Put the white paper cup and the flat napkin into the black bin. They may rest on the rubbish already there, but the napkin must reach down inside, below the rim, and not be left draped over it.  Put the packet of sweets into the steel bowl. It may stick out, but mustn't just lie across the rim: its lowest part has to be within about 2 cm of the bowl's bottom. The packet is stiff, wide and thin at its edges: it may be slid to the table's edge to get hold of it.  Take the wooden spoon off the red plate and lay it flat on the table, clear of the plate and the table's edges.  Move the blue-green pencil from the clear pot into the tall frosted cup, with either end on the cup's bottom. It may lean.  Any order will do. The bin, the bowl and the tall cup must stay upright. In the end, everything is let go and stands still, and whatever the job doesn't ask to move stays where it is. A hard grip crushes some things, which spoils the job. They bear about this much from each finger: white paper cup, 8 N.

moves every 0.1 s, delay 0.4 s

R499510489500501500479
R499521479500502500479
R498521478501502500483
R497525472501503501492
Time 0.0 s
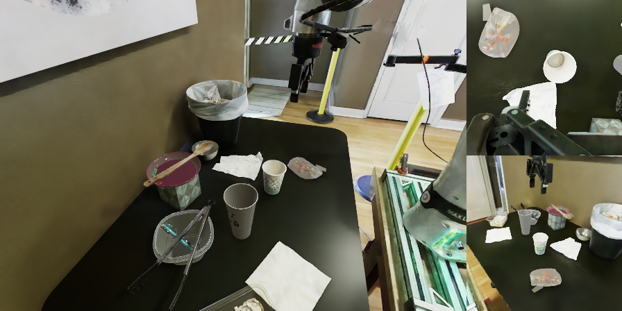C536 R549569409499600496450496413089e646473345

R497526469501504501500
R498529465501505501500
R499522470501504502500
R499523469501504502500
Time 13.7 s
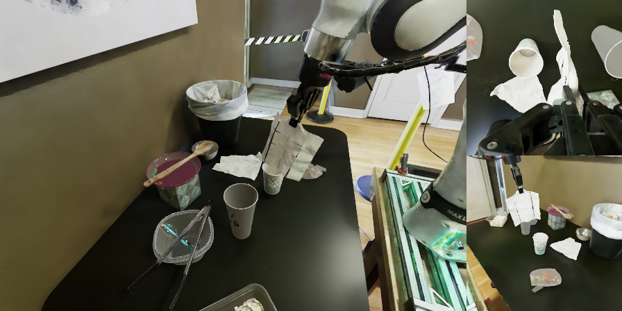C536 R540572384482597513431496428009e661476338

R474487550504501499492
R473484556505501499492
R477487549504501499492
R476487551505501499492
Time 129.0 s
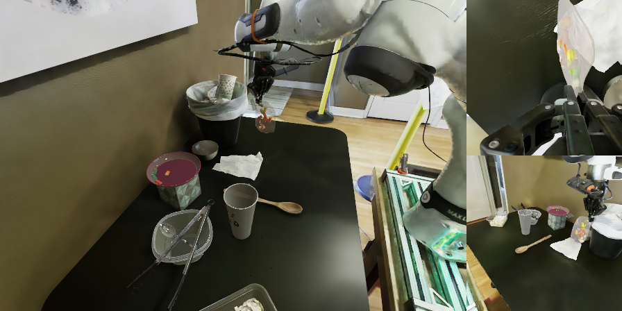C536 R524595466492599511427501432005e569512347

R472491482506483498495
R469491482507481498495
R475492485507484498495e498507482
R471493483507482498495e498508481
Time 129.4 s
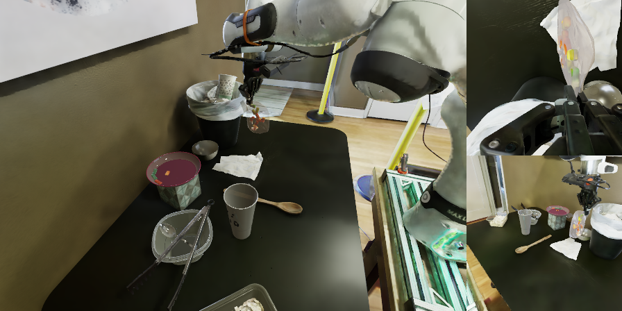C536 R514593458493599513441506420005e569512342

R468493482508481498495
R474494486507484498495
R470493484508483499495
R467493483508481498495
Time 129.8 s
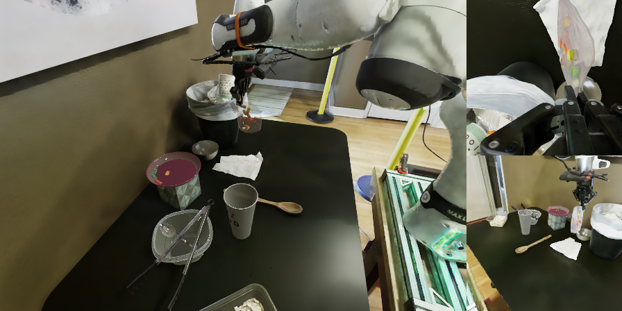C536 R505591453492598517456512411005e569513337

R472493486507484499495
R469493483507483498495
R466494482508482497495
R472495486507485498495
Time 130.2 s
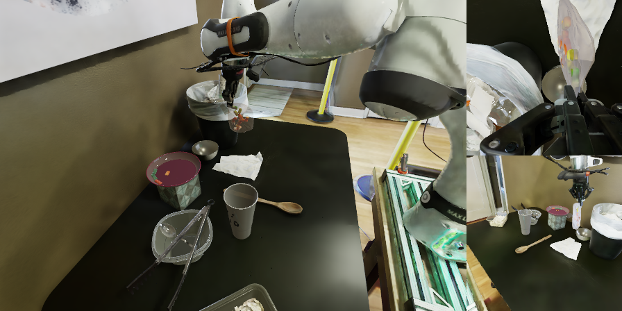C536 R496589448490597522472519406005e568516333

R468496484508483497495
R465497484509482497495
R471498486507484497495
R469506487507485497495
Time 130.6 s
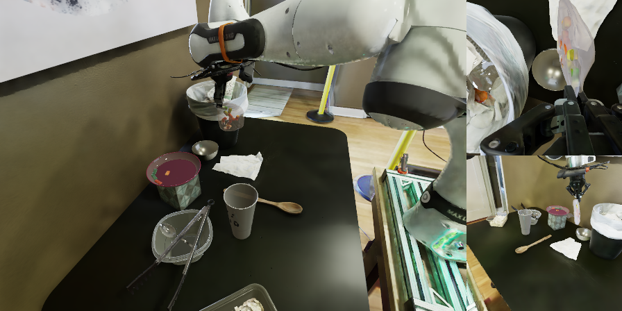C536 R486588442488595527489526404005e568517330

R467513489508485496495
R475512494506488497495
R477522499505491498495
R480529505504493498495
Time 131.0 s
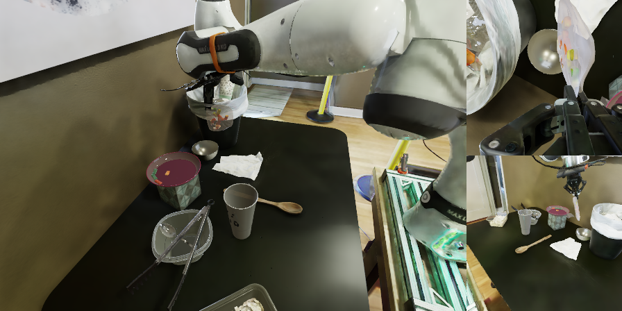C536 R476587437486594532506533406005e567520328

R484525507503495499495
R486527508502497500495
R488526508
R488525506
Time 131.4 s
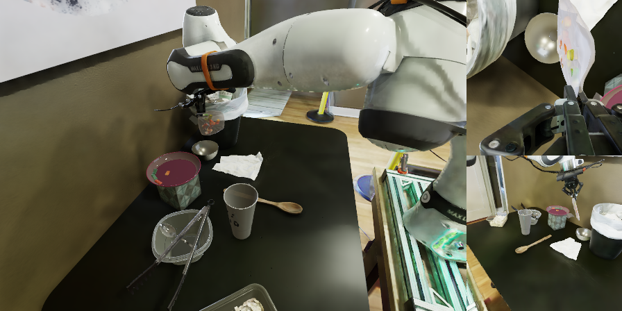C536 R469593434485592536517538409005e565524328

R489519505
R489515503499499503495
R489512502499499503495
R490510501499499503495e496512504
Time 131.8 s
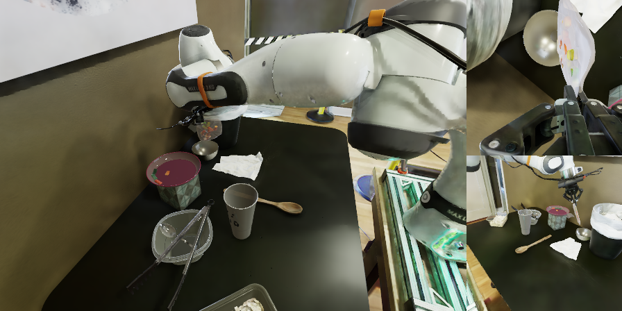C536 R466602436486592538521540411005e562530330

R490509501499500503495
R491509501499500503495
R492508502499500503495
R493506502499500503495
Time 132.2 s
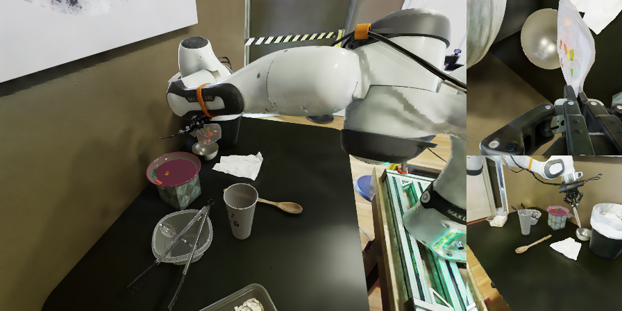C536 R465608437486592538522540411005e561533332

R493504501499500503495
R492504500499499503495
R492502499499499503495
R493500499499500504495
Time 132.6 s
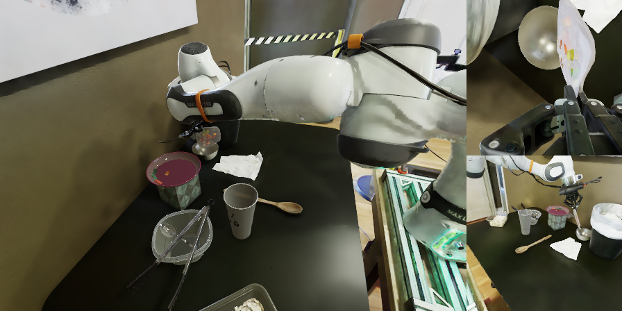C536 R464611438486592538522540411005e560536333

R493499499499500504495
R494498499498500504495
R494498499498500503495
R494498499498500503495
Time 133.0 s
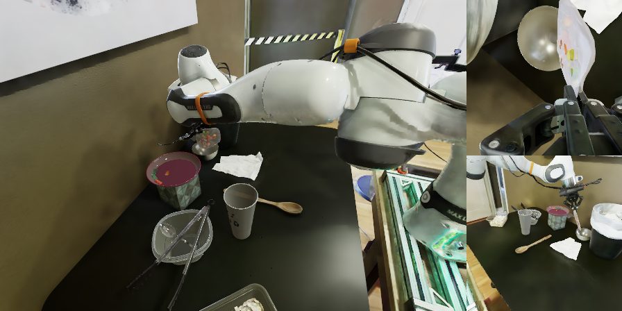C536 R464613438487592538522540411005e560537333

R495498499
R497499499
hold
hold
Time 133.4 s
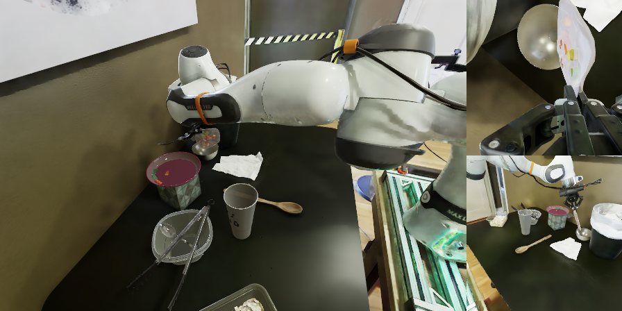C536 R463613438486592538521540411005e560537334

hold
hold
R499508503
R498516506
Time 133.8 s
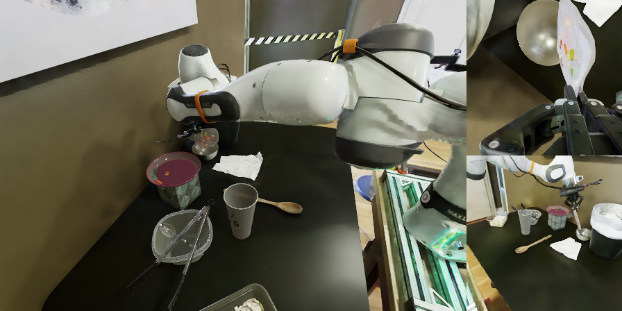C536 R462613438484592537520539410005e560537334

R497523510
R496527513
R495528514
R494527513
R494524512
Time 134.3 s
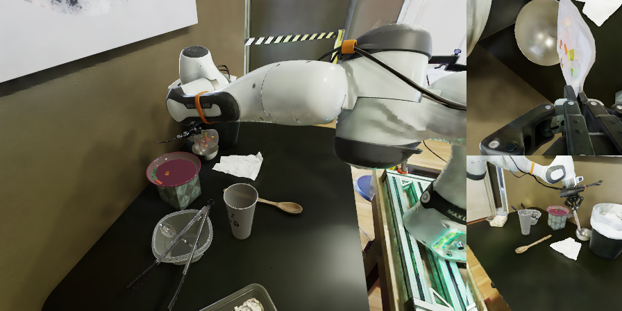C536 R462615439484592536521539410005e559538335

R494521510
R495515507
R495513506
R496511505
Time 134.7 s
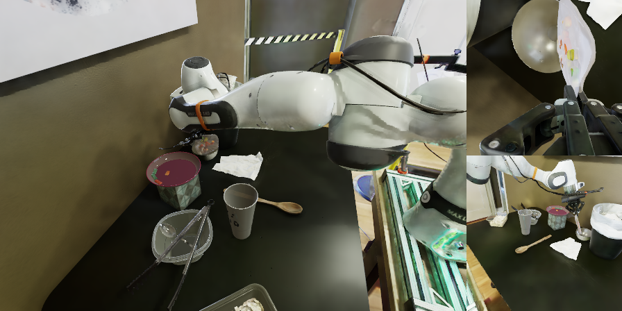C536 R462622442484592536521538410005e558542339

R496510504
R497508503
R497508504
R497509504
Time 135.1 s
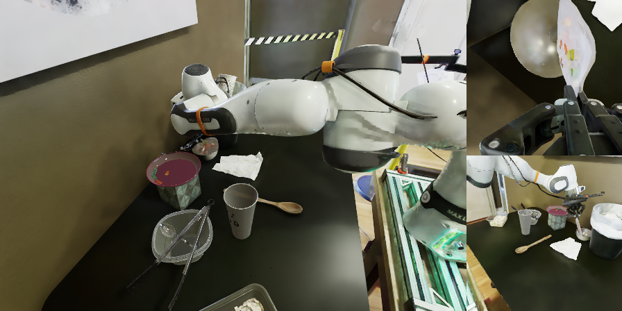C536 R461627444484592536522539410005e558546342

R497508503
R497508503
R498507503
R498506502
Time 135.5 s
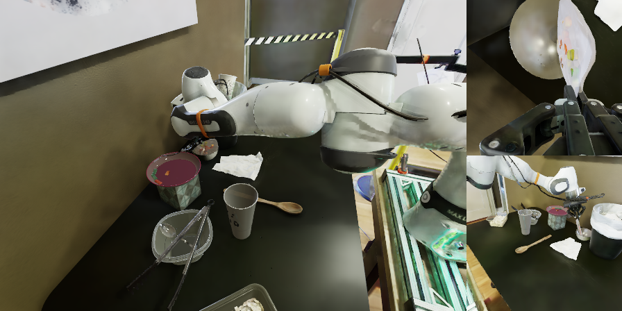C536 R460629445484592536522539410005e557547343

R498504502
R498503501
R498502501
R499502501
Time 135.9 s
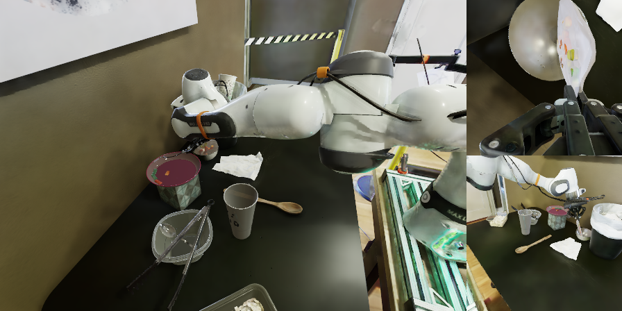C536 R460631446484592536522539410005e557548344

R499503501
R499503501
R500502500
hold
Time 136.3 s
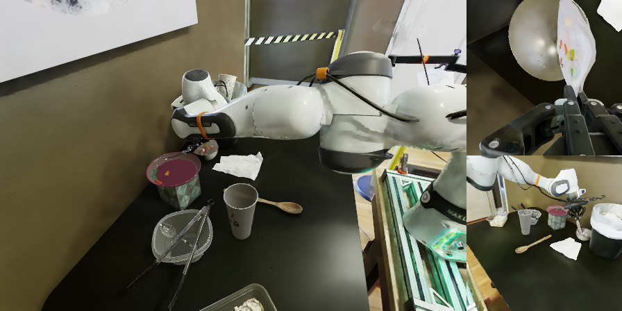C536 R460631446484592536522539411005e557549345

hold
hold
R501501500501500500525
R501501500501500500525
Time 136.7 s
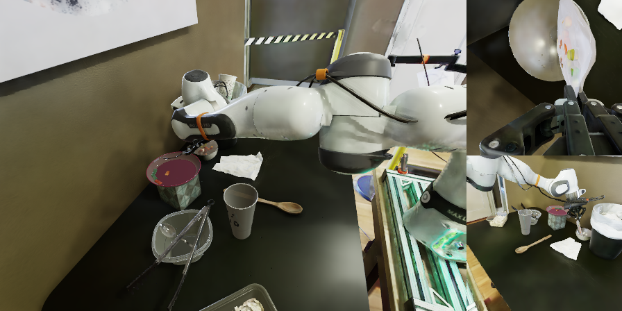C536 R459631446484592536521539410005e557549345

R501501500501500500523
R500500499501500500515
R500498499500499500506
R500497499
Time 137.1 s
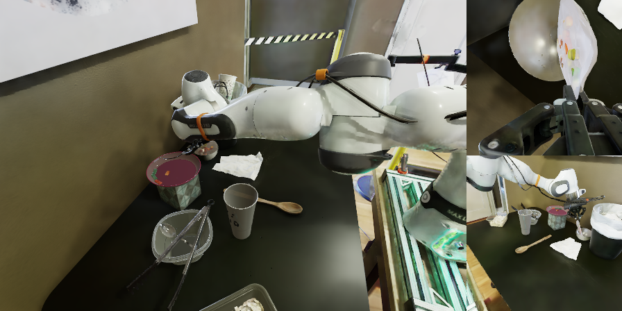C536 R459632446484592536521539410011e557549345

R500496500
R501497500
R501497500
R501497500
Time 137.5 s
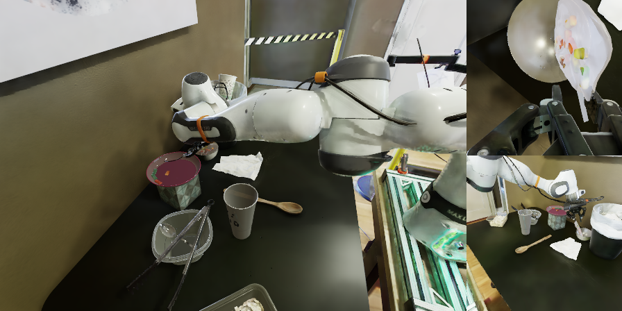C536 R459633446484591537521540411031e557550345

R501497500
R501497500
R503494493500500500520
R506491486500500500520
R509483479500500499517
R512476474500500499508
R515465469
R518457466
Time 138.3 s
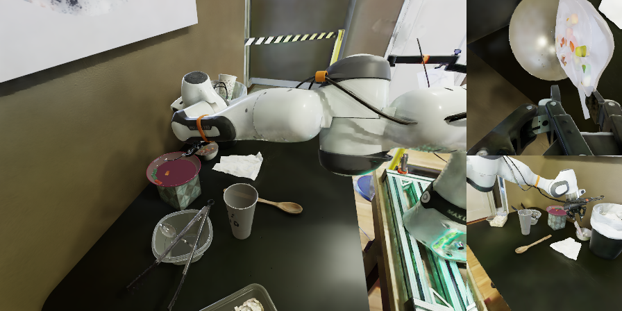C536 R459632446483591537521540411037e557549344

R521447463
R524440460497501498500
R525441461497501497500
R525445463497501497500
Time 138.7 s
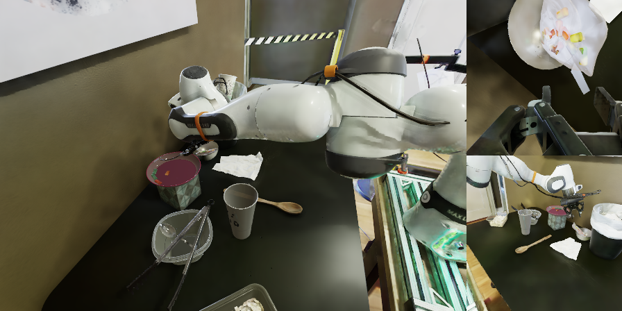C536 R459624440482590539521542412050e558545337

R523459470497501497500
R521470477497501497500
R518482484497501496500
R516488489498501496500
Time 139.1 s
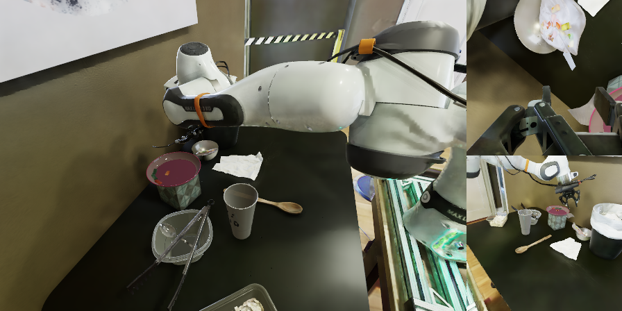C536 R461606430481590539521543412050e562535326

R513492492499501497500
R512493493499501497500
R511495494499501497500
R510497495499501497500
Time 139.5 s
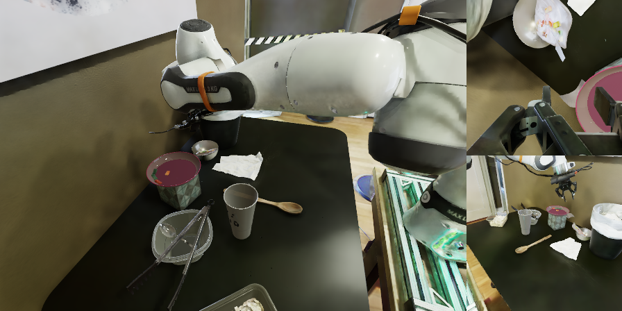C536 R464596423481591538521541411050e566528320

R509498496499501497500
R509498496499501497500
R509498496499501497500
R508498496499501497500
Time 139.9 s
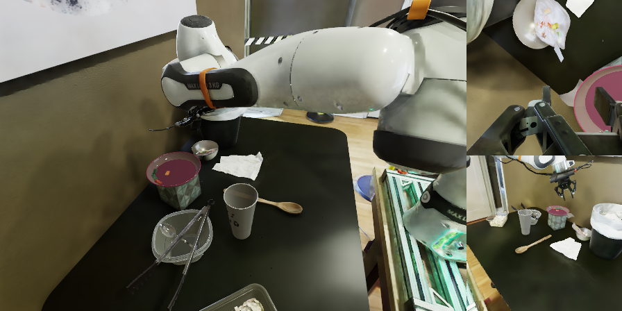C536 R465594423481591538521541411050e567526319

R507498496
R504498497
R502499498
hold
hold
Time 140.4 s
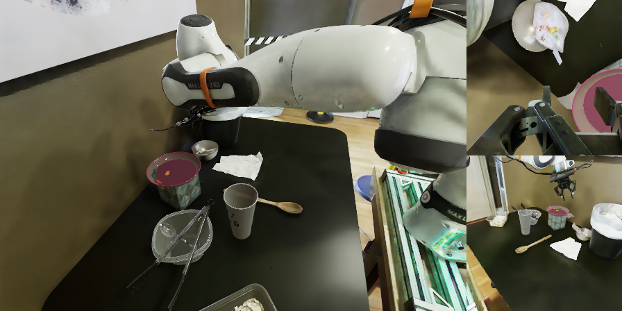C536 R466594422483591537522541411050e567526319

hold
hold
hold
hold
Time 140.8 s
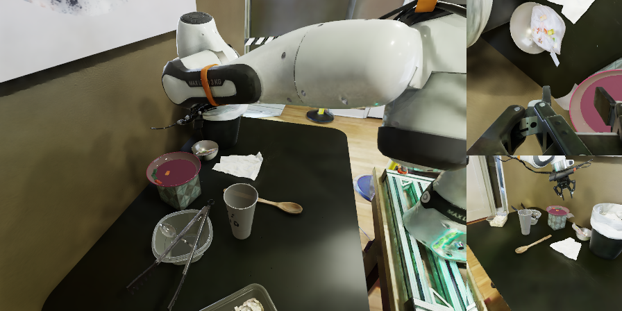C536 R467593422484592537522540411050e567525318

hold
hold
hold
hold
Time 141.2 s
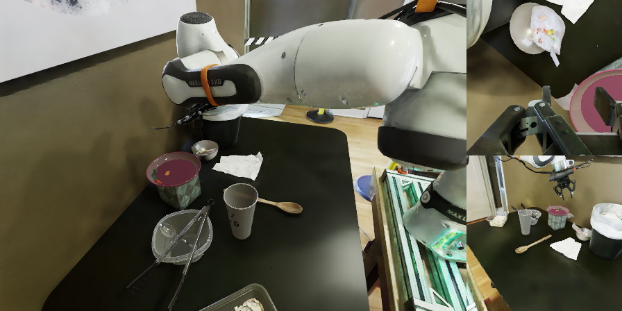C536 R467593422484592537521540411050e568525318

hold
hold
hold
hold
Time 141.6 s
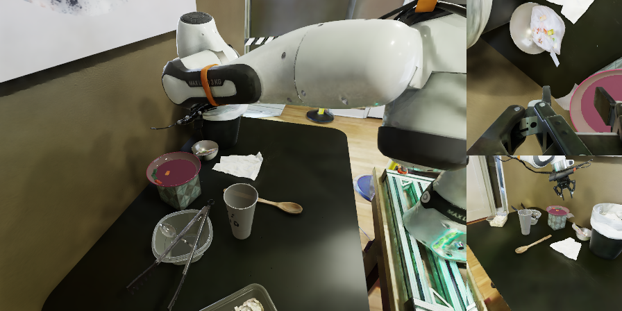C536 R467593422484592537521540411050e568525318

done
